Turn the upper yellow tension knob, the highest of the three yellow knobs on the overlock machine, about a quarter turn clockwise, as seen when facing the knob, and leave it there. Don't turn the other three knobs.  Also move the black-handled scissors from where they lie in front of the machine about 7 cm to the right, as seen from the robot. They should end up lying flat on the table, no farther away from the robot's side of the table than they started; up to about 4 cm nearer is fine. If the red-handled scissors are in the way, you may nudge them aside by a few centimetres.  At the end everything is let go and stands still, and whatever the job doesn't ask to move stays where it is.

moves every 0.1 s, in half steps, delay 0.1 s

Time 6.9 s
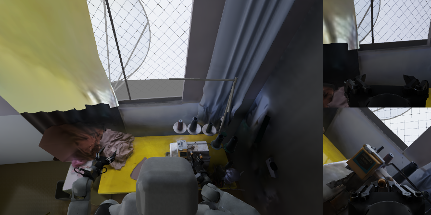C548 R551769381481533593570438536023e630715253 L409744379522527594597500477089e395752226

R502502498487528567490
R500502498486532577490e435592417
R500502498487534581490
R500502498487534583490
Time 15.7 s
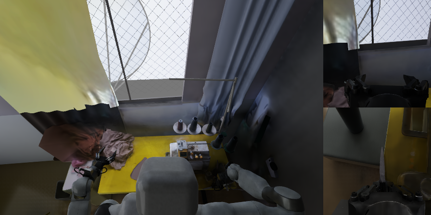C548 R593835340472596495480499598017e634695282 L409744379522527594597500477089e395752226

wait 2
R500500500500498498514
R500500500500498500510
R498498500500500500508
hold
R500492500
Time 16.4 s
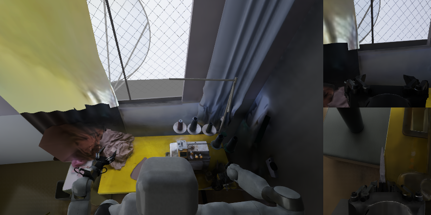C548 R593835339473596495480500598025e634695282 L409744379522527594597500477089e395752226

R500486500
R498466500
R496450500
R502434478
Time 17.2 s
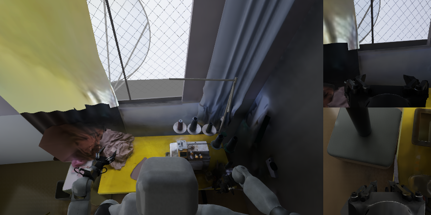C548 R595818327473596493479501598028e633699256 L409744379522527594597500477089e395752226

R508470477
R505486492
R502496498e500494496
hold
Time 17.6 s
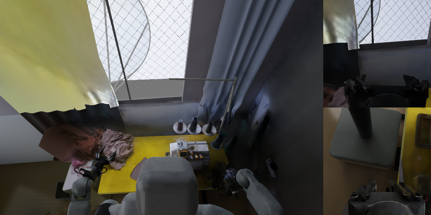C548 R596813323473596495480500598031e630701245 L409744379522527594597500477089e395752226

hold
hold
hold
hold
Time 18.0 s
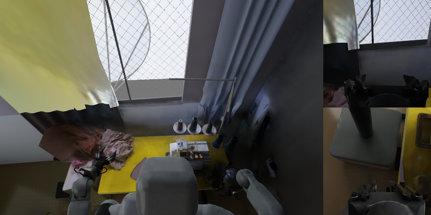C548 R596813323473596494479500598031e630700245 L409744379522527594597500477089e395752226

hold
hold
hold
hold
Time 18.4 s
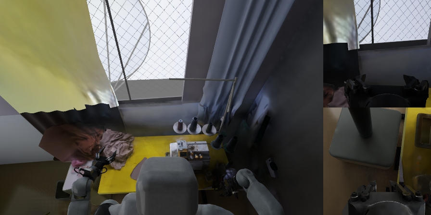C548 R596813323473596495479500598031e630700245 L409744379522527594597500477089e395752226

hold
hold
hold
hold
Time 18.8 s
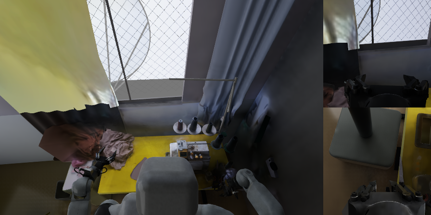C548 R596813323473596495479500598031e630700245 L409744379522527594597500477089e395752226

hold
hold
hold
hold
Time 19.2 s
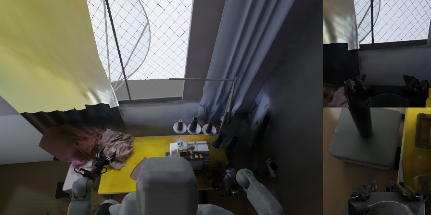C548 R596813323473596495479500598031e630700245 L409744379522527594597500477089e395752226

done
